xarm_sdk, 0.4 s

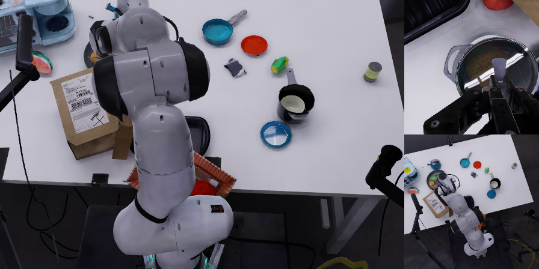R 586 156 109, 0 1 -100, 47 88 0, 11. Camera -352 -80 1293, 52 3 -86, 5 -100 0
arm.set_servo_cartesian([586.0, 155.5, 108.7, 179.8, -0.4, 151.9])
arm.set_gripper_position(110)

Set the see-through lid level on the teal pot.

arm.set_servo_cartesian([586.8, 154.7, 106.6, 179.9, -0.2, 152.3])
arm.set_gripper_position(338)
